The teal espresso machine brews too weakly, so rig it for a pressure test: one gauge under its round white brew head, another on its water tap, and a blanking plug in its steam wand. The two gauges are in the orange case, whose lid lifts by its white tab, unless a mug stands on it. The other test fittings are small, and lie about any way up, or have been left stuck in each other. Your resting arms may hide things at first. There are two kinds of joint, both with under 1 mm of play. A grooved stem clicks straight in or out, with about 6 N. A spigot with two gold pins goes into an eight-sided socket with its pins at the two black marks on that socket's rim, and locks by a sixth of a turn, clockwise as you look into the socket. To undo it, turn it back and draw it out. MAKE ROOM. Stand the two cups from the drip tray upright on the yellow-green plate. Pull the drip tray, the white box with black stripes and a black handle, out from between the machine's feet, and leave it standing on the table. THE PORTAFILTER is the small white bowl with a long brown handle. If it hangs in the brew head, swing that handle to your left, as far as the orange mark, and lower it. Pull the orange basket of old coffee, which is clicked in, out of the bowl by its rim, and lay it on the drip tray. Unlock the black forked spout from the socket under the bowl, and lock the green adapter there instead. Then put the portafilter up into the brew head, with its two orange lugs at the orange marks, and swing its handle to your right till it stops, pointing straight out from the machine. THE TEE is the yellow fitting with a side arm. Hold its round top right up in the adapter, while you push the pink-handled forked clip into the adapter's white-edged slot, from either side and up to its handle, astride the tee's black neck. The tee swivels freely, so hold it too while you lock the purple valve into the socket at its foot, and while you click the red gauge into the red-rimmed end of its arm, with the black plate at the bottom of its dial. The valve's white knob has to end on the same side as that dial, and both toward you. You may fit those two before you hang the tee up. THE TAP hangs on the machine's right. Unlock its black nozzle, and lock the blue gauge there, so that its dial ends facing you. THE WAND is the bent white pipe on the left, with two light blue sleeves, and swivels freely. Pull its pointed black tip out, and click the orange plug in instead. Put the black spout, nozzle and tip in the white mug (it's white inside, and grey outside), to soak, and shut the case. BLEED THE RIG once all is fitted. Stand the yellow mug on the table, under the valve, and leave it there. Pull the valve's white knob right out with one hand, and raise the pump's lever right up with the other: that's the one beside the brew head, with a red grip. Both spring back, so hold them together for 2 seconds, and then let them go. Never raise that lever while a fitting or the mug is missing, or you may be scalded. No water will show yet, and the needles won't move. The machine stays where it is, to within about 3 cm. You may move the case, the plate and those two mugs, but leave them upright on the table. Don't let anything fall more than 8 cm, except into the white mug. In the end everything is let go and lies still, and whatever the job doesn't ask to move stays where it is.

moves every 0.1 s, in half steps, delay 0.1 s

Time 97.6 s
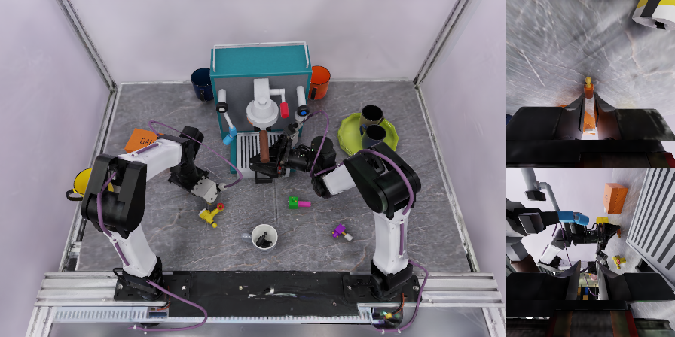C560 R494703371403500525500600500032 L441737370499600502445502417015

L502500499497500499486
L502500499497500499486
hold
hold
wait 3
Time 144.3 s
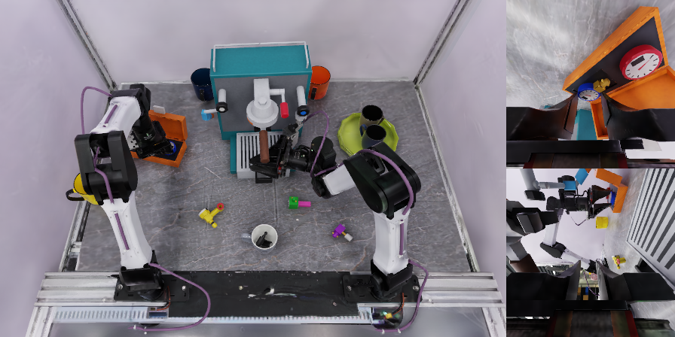C560 R494704370403502525501600498032 L425726399499600501450499586045

R513460415513506498500 L512428487511528508490
R511452423521508498500 L532416466523554515490
R510460435522510496500 L552390452539576521490
R504474453524512490500 L571376431548592525490
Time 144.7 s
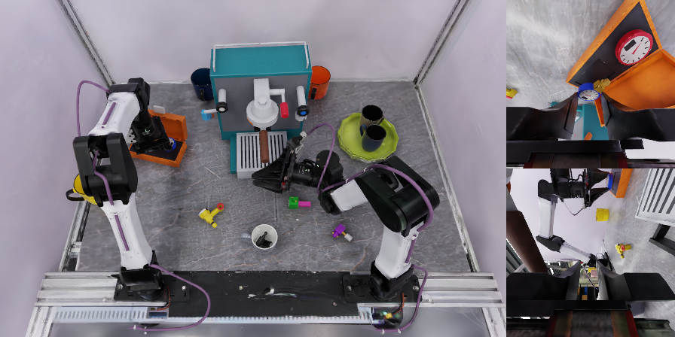C560 R496699356403502525503600501032 L428719397498600504462495592045

R501482466526514485500 L573376428551598526490
R498482479531516482500 L571388431552598528490
R496486484535518480500 L566406431548596530490
R494488487538520477500 L565414429547596530490
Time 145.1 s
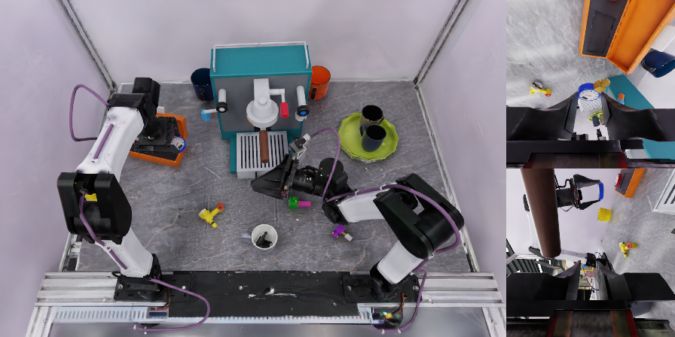C560 R496693349404501529506599516032 L442699384498596529508472596045

R493488490539522476500 L566412431547596530490
R489484492541522475500 L565408434550596529490
R488480495541522475500 L567408433549594527490
R484478499541520475500 L566412436549590527490
